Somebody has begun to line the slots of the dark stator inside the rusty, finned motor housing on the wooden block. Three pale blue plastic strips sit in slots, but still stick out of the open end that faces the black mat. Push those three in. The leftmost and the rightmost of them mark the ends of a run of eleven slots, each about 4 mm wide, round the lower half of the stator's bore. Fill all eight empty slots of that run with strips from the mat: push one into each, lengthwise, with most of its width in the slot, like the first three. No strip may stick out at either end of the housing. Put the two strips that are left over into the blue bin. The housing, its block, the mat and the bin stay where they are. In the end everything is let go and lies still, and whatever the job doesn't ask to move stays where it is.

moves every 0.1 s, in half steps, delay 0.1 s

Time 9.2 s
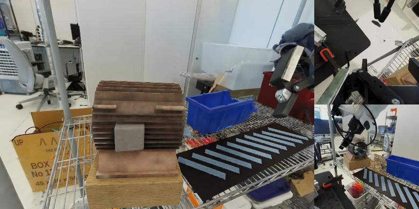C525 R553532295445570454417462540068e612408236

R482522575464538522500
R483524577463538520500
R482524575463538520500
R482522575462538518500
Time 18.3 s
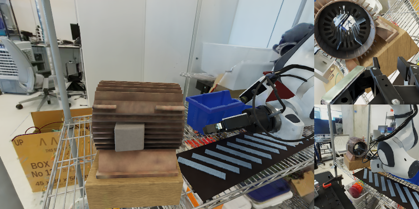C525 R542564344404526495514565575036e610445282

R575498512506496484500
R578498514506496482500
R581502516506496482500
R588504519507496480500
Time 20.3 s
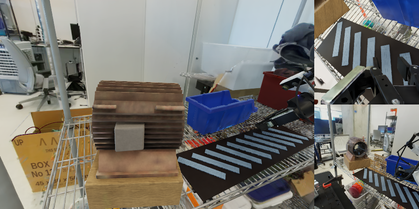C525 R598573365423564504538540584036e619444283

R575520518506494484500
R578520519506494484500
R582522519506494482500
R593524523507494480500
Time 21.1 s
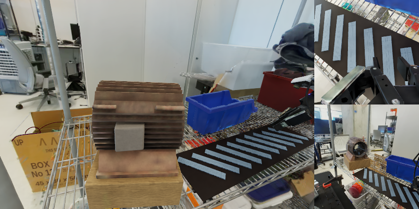C525 R620577373436576509544528585036e622449285

R577520517506492484500
R580522518506492484500
R585524520507492482500
R595526524507492480500
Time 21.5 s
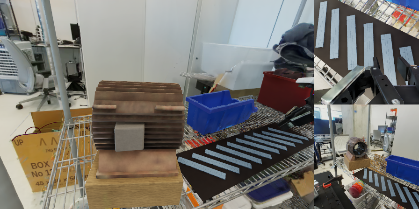C525 R631579378442581511546521586036e624452287

R579522516506492484500
R580522520506492484500
R585522520507492482500
R593524523507492480500
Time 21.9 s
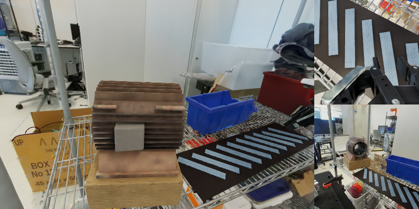C525 R643582382449585515548514587036e626456288

R580522518506492482500
R572520515504492485500
R564520512503492486500
R559518510503492488500
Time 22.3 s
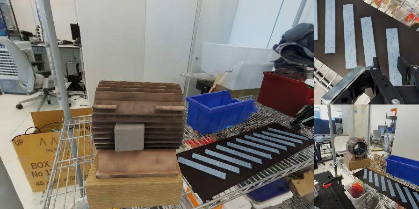C525 R652583386456588517549508587036e628459289

R551516508502492488500
R545514504502492490500
R540512502501492491500
R537512499501492493500
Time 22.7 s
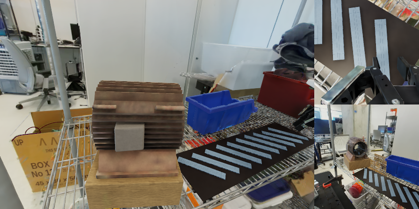C525 R659585389460590519549503587036e630462290

R534512498501492493500
R533512497501492493500
R533510497499492494500
R528510495499492494500
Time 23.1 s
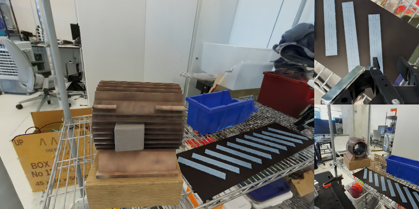C525 R662586390462590520549501587036e631464290

R523508492498492496500
R518508490498492496500
R515506489498492496500
R514506487498492496500
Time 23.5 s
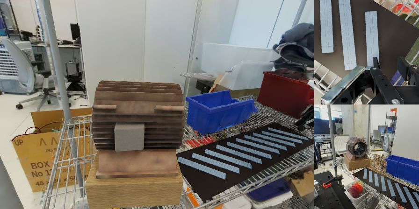C525 R663586391463591520549500587036e631465291

R514506487499492498500
R511504489499494498500
R508502492
R502500495
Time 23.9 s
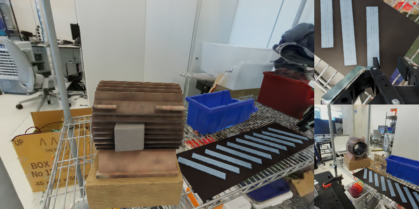C525 R665587390464591519547500588036e632465291

hold
R496498500
R496498500
R496498500
R496500500
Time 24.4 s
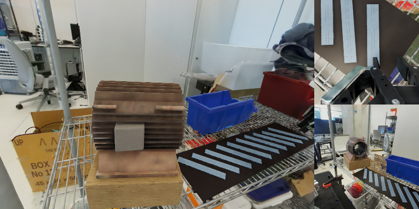C525 R666587389464592519546500589036e632465291

hold
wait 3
R501504487
R503510472500504500500
R505518465
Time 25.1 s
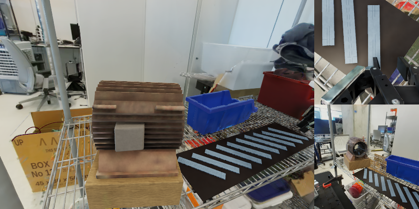C525 R665587389464591519546500589036e632465291

R505520461
R506518467
R501510478
R499508487504504500500
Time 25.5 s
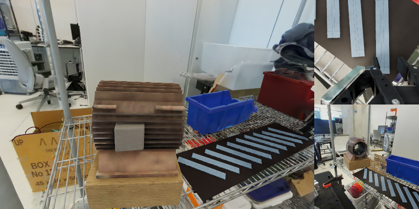C525 R666591384464592516546502589036e632465291

R497508493504504500500
R497510497505504502500
R499514498506504499500
R502516499506504499500
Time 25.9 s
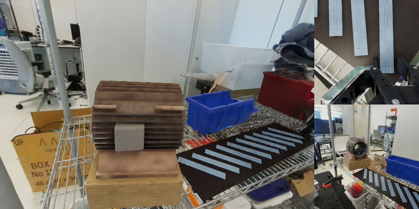C525 R666592383464592516546503589036e632465291

R502514499506504499500
R502508499504504500500
R503504501504504500500
R503504501504504500500
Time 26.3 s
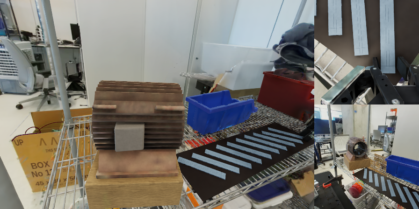C525 R666594383464592516546502589036e633466291

R503504501504504500500
R503504501504504500500
R502504499504504500500
R501504497
R498504496
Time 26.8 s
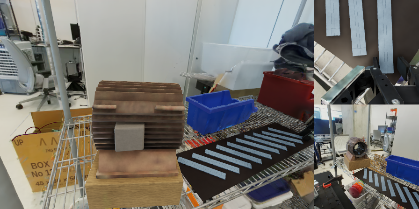C525 R666594384463591518547501588036e633466291

R498504494
R498504494
R498504494
R498504494
R498494494503500501500
R498486494505500507500
R499480494512500517500
R499474494516500528500
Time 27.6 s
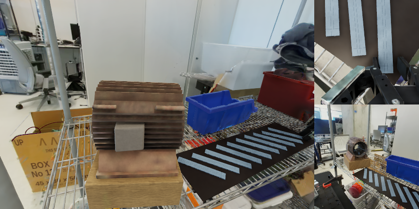C525 R666594384462590520548500588036e634466290

R501472491521500539500
R501470491522500545500
R501470493523498549500
R501470497525498548500
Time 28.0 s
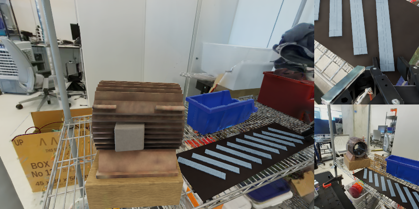C525 R667593382448581529549500587036e642466288

R501478506523498543500
R499490509520498537500
R496502511514498527500
R494510511510496519500
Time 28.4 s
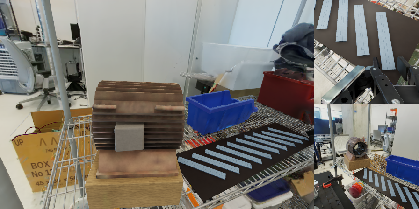C525 R668590381434565538549500587036e653469285

R492512512505496511500
R495512513503496507500
R496512511502496506500
R498506510
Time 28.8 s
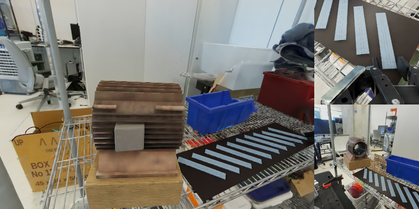C525 R667592381431560539549500587036e656473285

R498504505
R500504504
R499506503
R499506503
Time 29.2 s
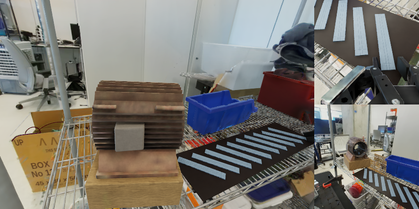C525 R667592382430559540549499587036e656475285

R499506503
R498506501
R500506500
R500506500
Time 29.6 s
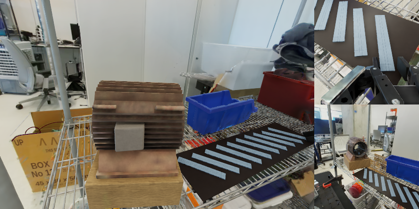C525 R667592383429558539548499588036e656476285

R501506497
R501506497
R501506497
R501506497
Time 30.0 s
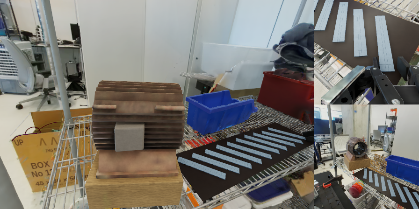C525 R667592383428557539548499588036e657477285

R501506497
R501506497
R501508497
R501508497497500497464
R501508497497500497464
R501508497498500496468
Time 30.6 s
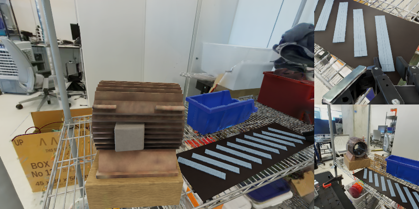C525 R667592383428557539548500588032e657477285

R502508499498500496478
R502508499498500496478
R502508499498500496478
R502508499
R502508499
R502508499
R502508499
R502508499
R502508499
R502508499
R502508499
R497486497501500497490
R491466495
R466454482512496493490
R442442471520490491490
R425432462525488492490
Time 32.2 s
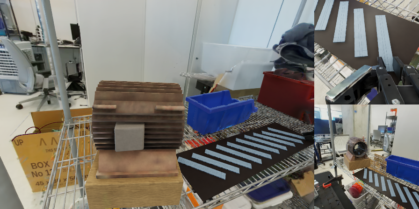C525 R666592382429559539547498589021e655475285

R409426456530488494490
R403420450534488494490
R401420447534486494490
R399420441536486493490
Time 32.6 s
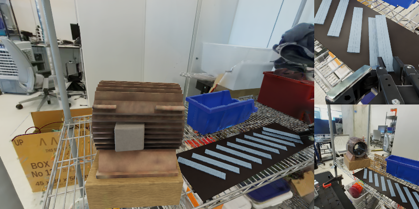C525 R656589379429557541540485591021e651466285

R397418442536486493490
R399420443536486493490
R397420442536486493490
R397420442537484491490
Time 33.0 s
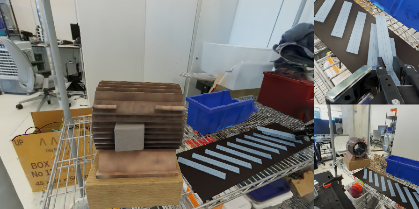C525 R643585373428553544532470590021e648456283

R399422443537484491490
R399420443537484491490
R400420445537486491490
R403422446537486489490
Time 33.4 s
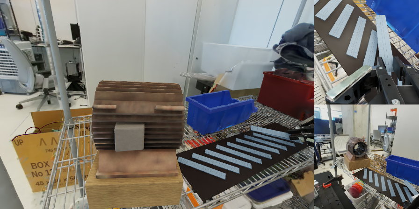C525 R632581368426549546525457587021e645449281

R402424444537486489490
R400424445537484489490
R402424444537484489490
R403424446537484489490
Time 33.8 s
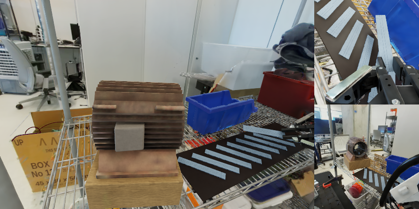C525 R617576361425545548516441579021e641441277

R403424446537484489490
R405426447537484489490
R405426445537484489490
R405424445539484490490
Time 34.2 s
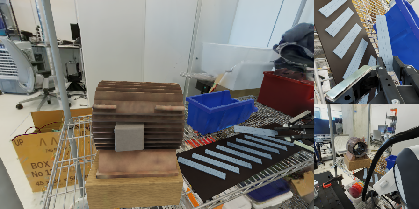C525 R604571355423541549507429570021e638437275

R407424446539484490490
R405424445539484490490
R405422445540484492490
R405422447538484492490
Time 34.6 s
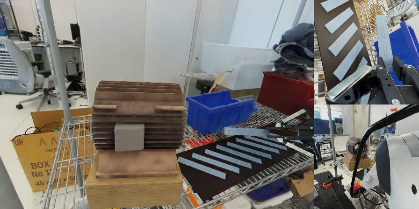C525 R592567349421538549498419559021e634432272

R405422447540484492490
R407422446540484492490
R407422446540484492490
R405426447538484492490
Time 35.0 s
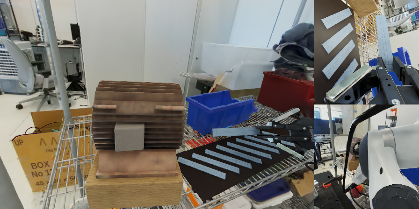C525 R579563344419534548490412546021e629429270

R409432450534486494490
R415436454532488497490
R436442462525492498490
R446452471520496500490
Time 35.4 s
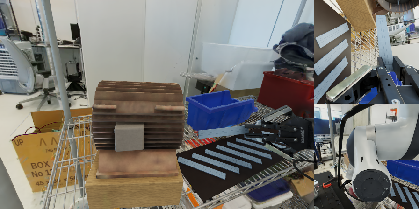C525 R566559338417530547485407533021e625427269

R456458478516498502490
R459460481515498504490
R462462482513498505490
R467466484511500506490
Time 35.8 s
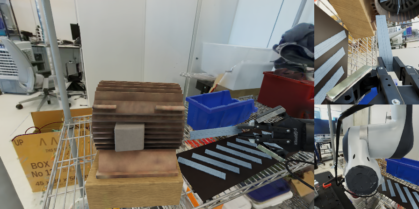C525 R560559336416529547485406530021e623427268

R470468485511500504490
R470472487511500504490
R470472487511500504490
R468472487511498504490
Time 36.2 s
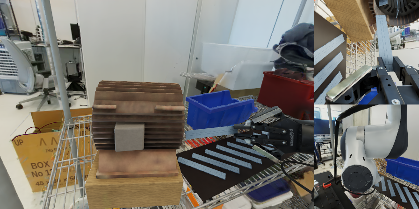C525 R557558335416528547486406529021e622427269

R476472489511498504490
R481470491511498504490
R486470493510500502490
R489470494510500502490
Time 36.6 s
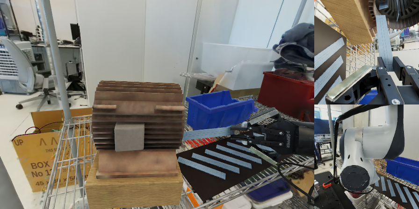C525 R555559334416527547486405529021e621427269

R489468494510500502490
R489468494510498502490
R491472493508498503490
R497476493
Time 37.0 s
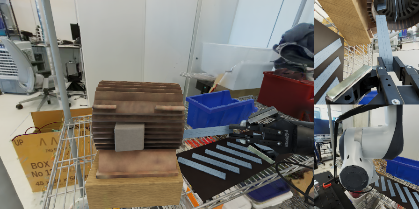C525 R554558335416525548487405527021e621427269

R505480496
R507486497
R506490499
R504496498
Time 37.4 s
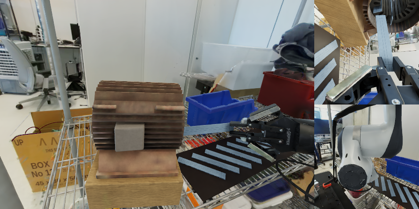C525 R553555334415523548488404525021e621426268

hold
R497504499
R498504501
R498504501
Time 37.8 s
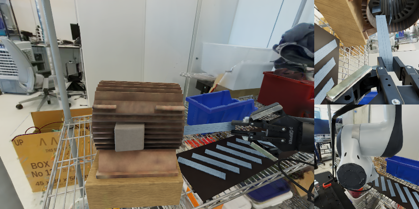C525 R554554334415523548487404525021e621425267

R499504503
R499504503
R499504503
R499504503
R499504503
R480506500
R465508500
R463508501
R459510500
R462512503
R467514503
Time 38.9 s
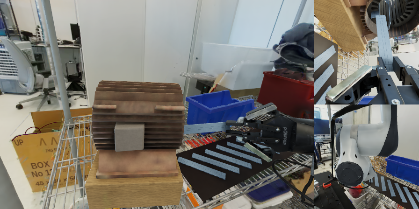C525 R549554333415522547489404525021e620426268

R476514504
R478514505499500494490
R480514504501500493490
R478514505501500493490
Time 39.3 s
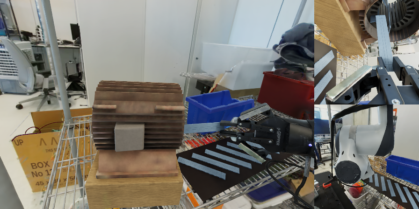C525 R545554332415522547490404525021e619426268

R476516504501500493490
R476516504
R482516503
R489516505
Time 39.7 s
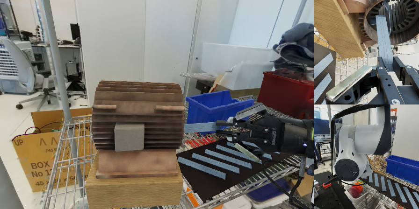C525 R543554332415522547489404525021e618427268

R493516505
R496516506
R496514506
R496514506
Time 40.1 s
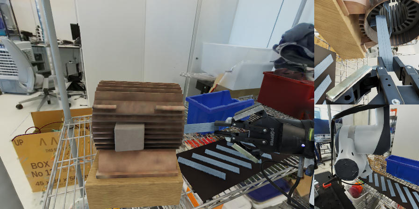C525 R542555332415522547489404525021e617427269

R495512504
R494508502
R496504502
hold
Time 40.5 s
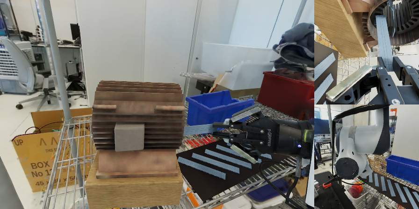C525 R541556333415524547487404525021e616427269

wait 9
R500498500
R496498500
R495498498
R493498499
R492498497
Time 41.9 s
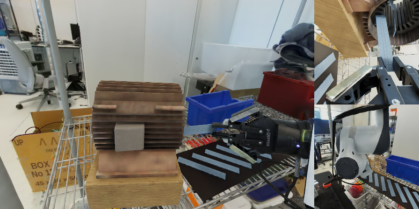C525 R541556333416524548487404525021e616427269

R490498498
R485500496
R481500495
R483500496
R486500497
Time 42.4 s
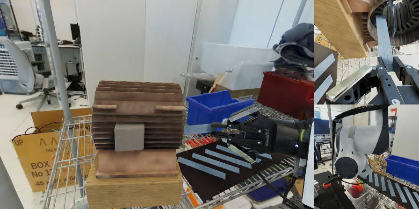C525 R541556333416524548487404525021e616427269

R488500497
R488500497
R488500497
R489500496
R489500496
R489500496
R489500496
R489500496
R489500496
R489500496
R489500494
R496500495
R502500495
R507500495
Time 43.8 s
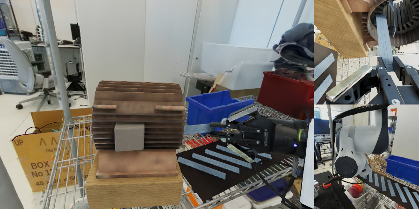C525 R540556333416524549487404525021e616427269

R509502496
R509502496
R509502496
R509502496
R509500496
R509500496
R509500496
R511500500
R512500502
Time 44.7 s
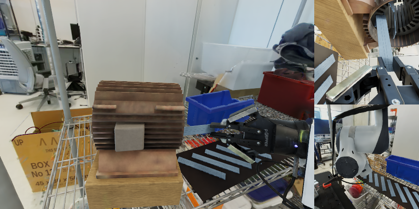C525 R540556333415525547486404524021e616427269

R509500501
R507498501
R504498500
R503496501
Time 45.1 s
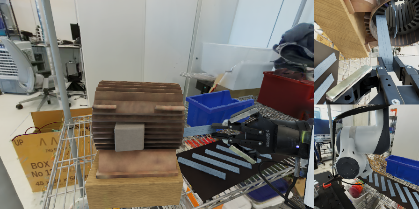C525 R541557333415525547485404524021e616427269

R503496501
R501496502
hold
hold
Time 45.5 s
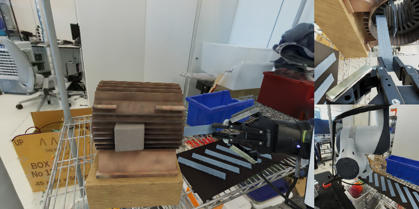C525 R541557333415524547486404525021e616427269

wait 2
R497500499
R495498498
R493498499
R493498499
R491500499
R490500498
R484500498
R480500498
R482500499
